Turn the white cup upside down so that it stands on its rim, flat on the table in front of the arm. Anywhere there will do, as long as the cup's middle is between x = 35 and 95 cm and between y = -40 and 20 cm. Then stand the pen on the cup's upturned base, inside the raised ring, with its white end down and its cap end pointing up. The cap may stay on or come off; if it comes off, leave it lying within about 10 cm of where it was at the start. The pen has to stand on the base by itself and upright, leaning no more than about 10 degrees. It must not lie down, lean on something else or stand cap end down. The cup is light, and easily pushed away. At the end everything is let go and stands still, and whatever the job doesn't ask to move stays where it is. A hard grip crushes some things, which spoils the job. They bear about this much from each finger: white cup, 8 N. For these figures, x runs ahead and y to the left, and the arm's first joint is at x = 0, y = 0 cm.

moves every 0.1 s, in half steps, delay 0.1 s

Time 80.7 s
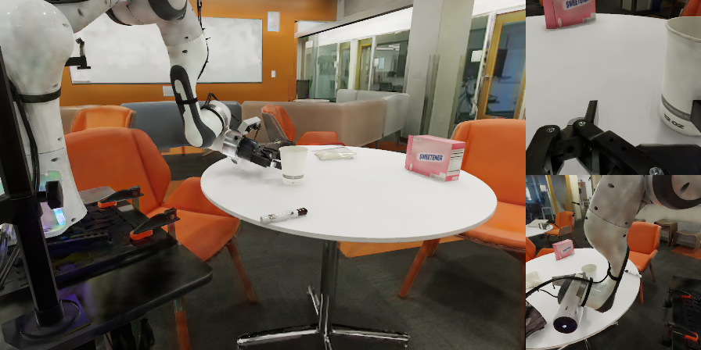C518 R522574508591527470469498405089e429460465

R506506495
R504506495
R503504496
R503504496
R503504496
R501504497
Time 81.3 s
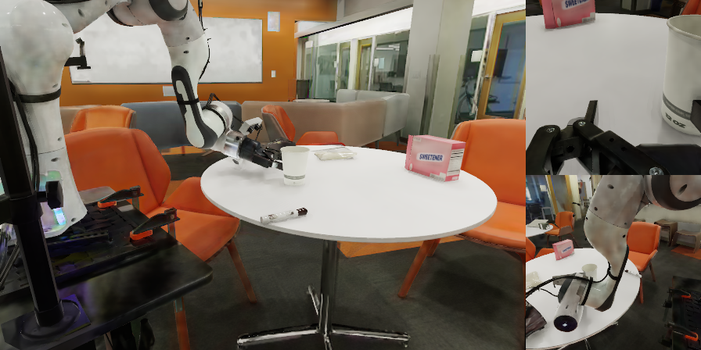C518 R523575508591527470469498405089e430460465

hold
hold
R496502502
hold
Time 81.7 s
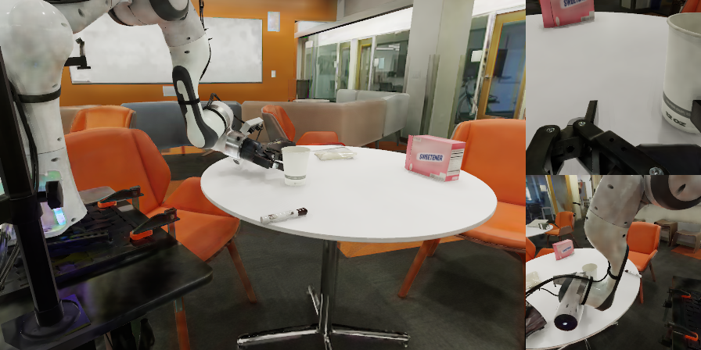C518 R524575507591528470469499405089e430460464

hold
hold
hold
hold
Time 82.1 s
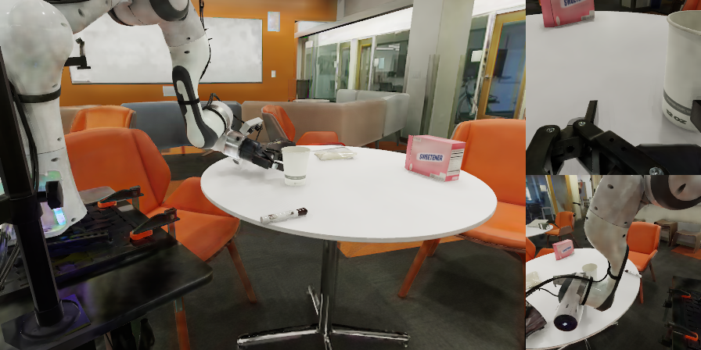C518 R523575508591528470469499405089e430460464

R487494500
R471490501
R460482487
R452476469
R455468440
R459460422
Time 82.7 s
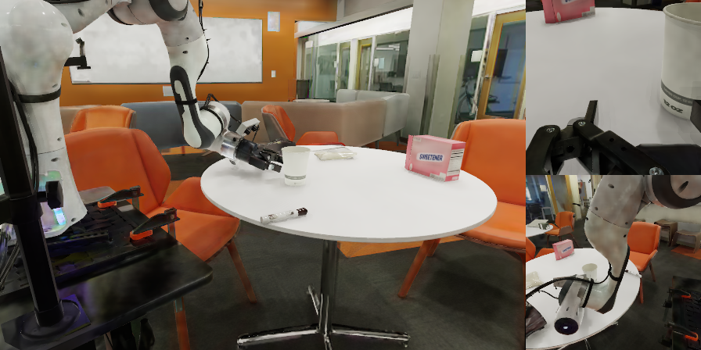C518 R520576508591529470469500405089e430459464

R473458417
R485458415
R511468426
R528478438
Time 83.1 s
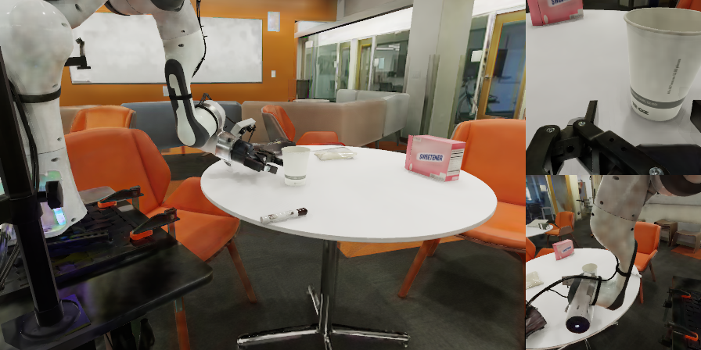C518 R517575499591528470468500405089e429454463

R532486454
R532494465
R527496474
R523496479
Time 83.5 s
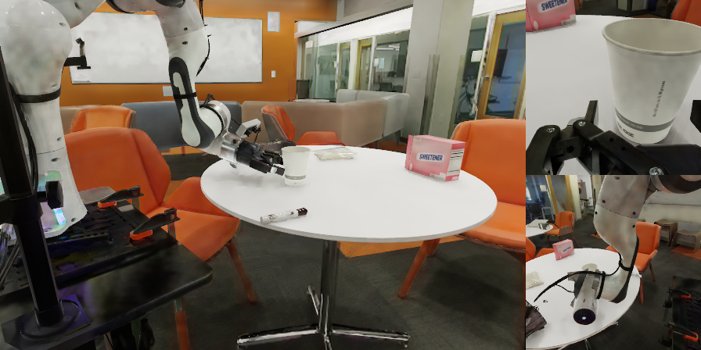C518 R523574492591527469468499405089e431453461

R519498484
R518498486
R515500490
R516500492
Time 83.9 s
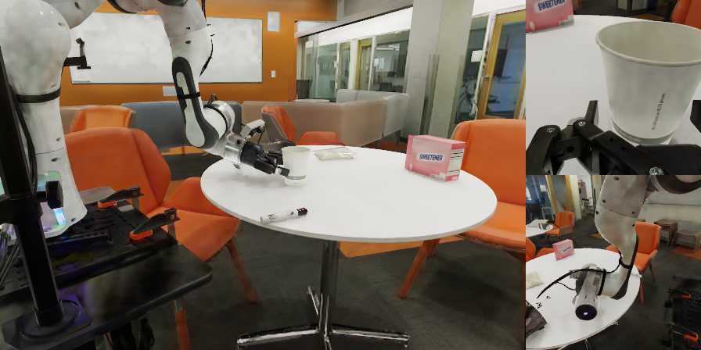C518 R525574491591527469468499405089e432453460

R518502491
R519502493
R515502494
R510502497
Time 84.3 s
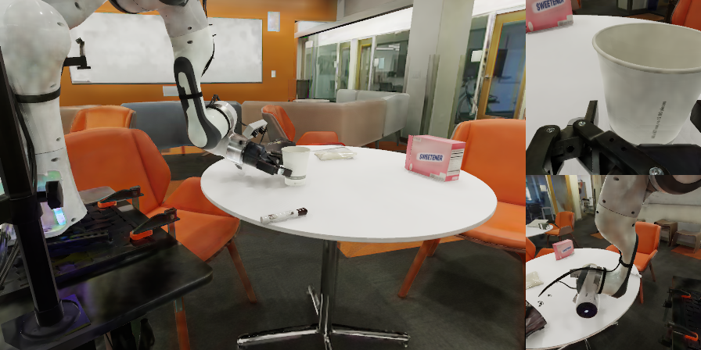C518 R527575490591527469468499405089e433453460

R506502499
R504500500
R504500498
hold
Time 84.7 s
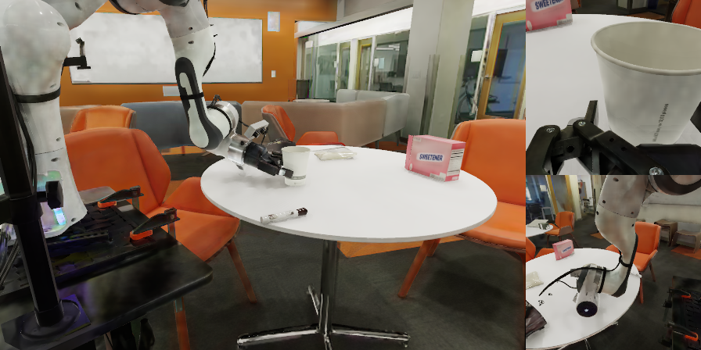C518 R528575489591528469468499405089e433453460

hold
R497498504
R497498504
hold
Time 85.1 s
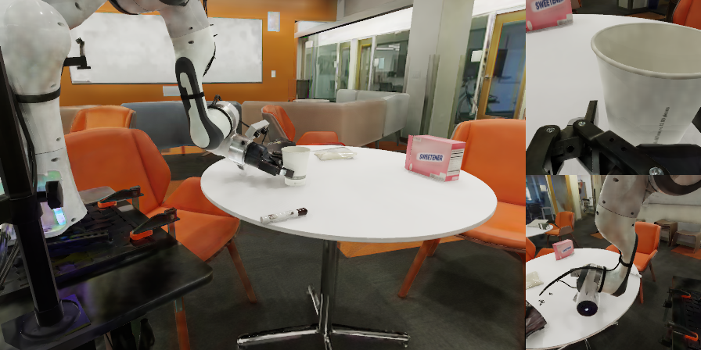C518 R529575489591528470469499405089e433453460

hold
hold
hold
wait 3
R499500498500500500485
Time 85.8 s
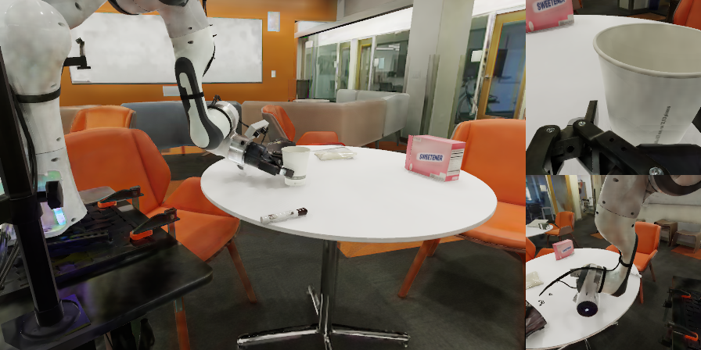C518 R528575490591528470469499405089e433453460

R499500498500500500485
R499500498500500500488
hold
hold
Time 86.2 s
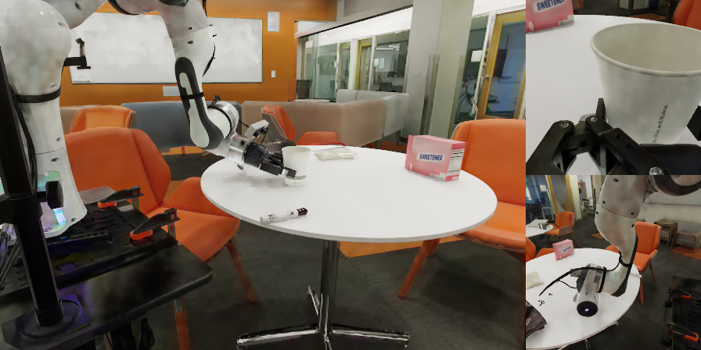C518 R528575490591528470469499405074e433454460

hold
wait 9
R499500498500500500515
R499500498500500500515
R499500498500500500512
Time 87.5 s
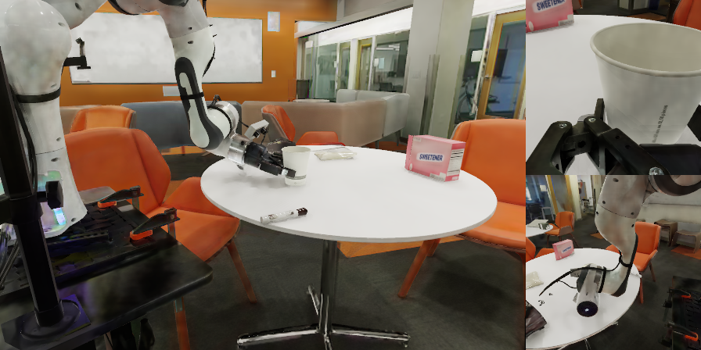C518 R528575489591528470469499405081e433453460

hold
R501496502
R502496504
R501496502
R501496502
R502496504
R501496502
R501496502
R501496502
R501496502
R501496502
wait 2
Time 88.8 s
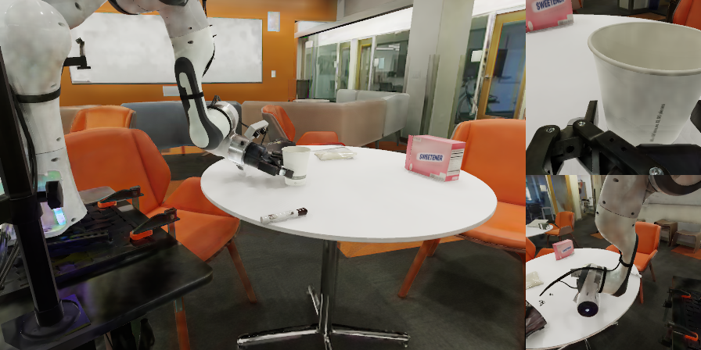C518 R528575489591528470469500405089e433453460

hold
hold
hold
R500500500500500500484
R500500500500500500484
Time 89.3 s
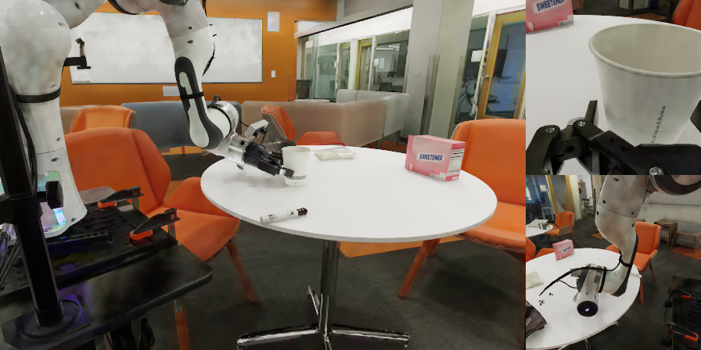C518 R528575489591528470469500405085e433453460

R500500500500500500488
hold
hold
hold
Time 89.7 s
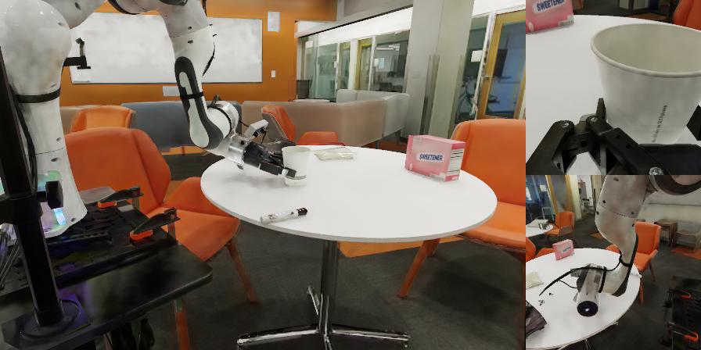C518 R528575489591528470469500405074e433453460

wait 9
R500500500500500500515
R500500500500500500515
R500500500500500500512
hold
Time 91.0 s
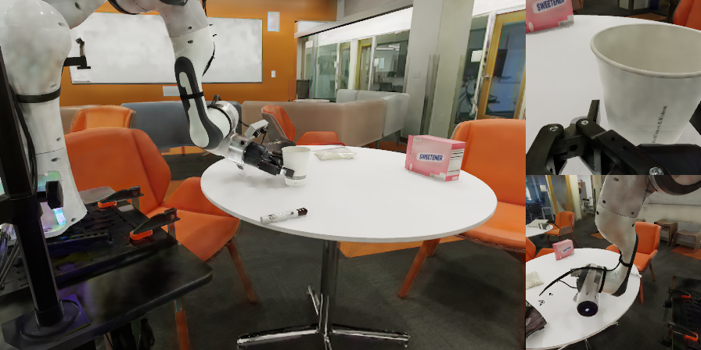C518 R528575489591528470469500405087e433453460

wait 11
R502506499
R506510499
R506510499
R504510500
R504510500
R503512501
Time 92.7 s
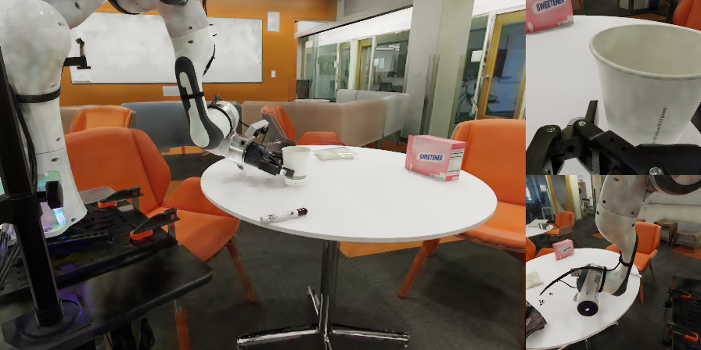C518 R529575489591527470469500405088e433453460

R503512501
R503510501
R504508503
R504504503
hold
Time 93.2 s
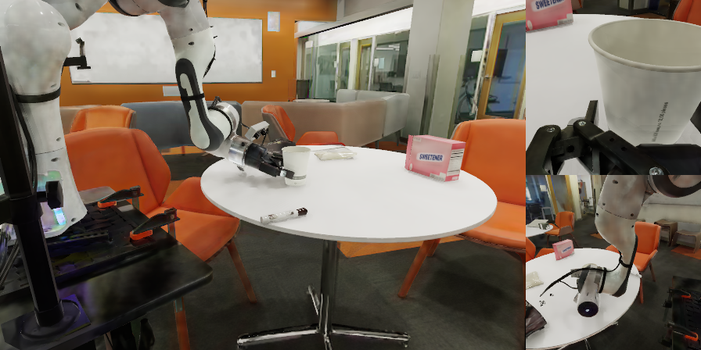C518 R529576489591527470469499405088e433454460

hold
hold
hold
hold
R499500498500500500485
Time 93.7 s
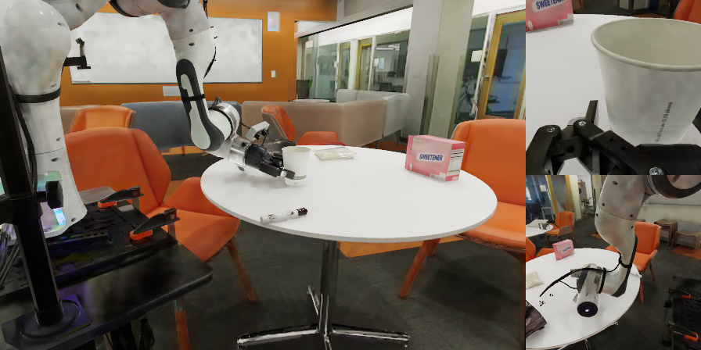C518 R529576489591527470469500405088e433455460

R499500498500500500485
R499500498500500500489
hold
hold
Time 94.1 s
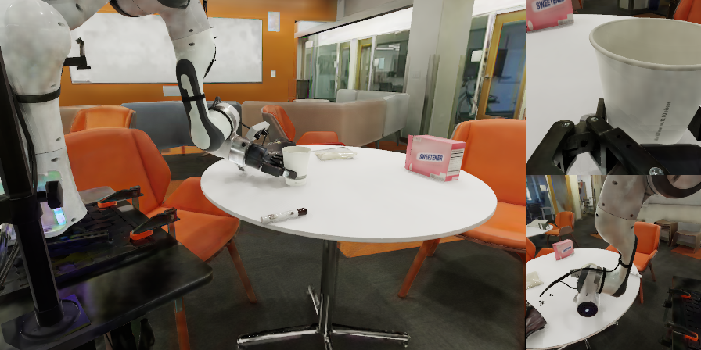C518 R529576489591527470469500405073e433455460

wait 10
R497484499512504496500
R497468499523510492500
R497446499550520483500
R497428499570528475500
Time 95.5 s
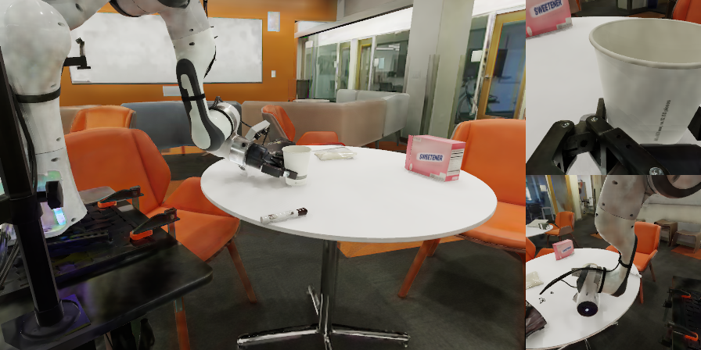C518 R530575489591527470467508406073e433454460

R495424494590538469500
R492426489600544463500
R490436485608548460500
R488442481609550459500
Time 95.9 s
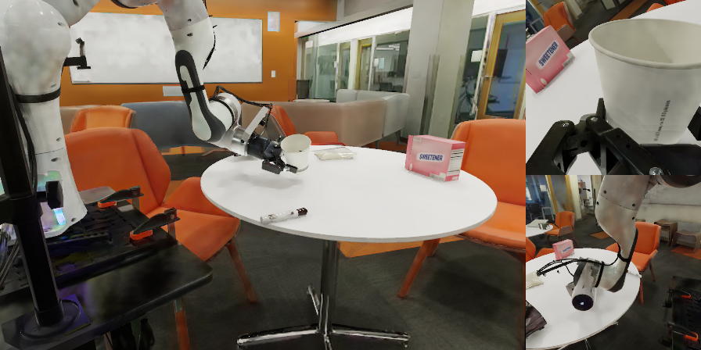C518 R531567491591527468458553427073e432450458

R488452481609550454500
R488458481608550453500
R488464481609550450500
R488468486609552450500
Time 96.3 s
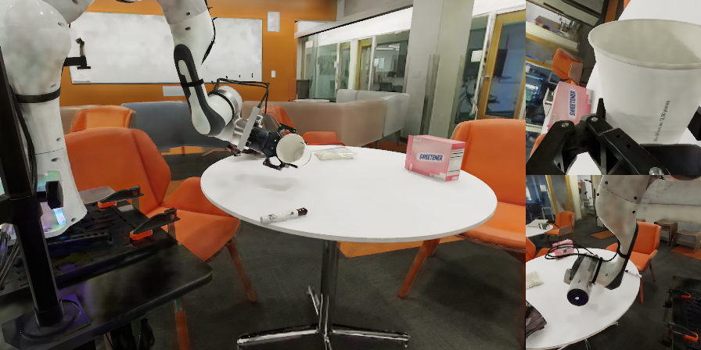C518 R531563490589527464464591480073e431447457

R489470488608552448500
R489472492606552449500
R491476496606552447500
R491480496605552445500
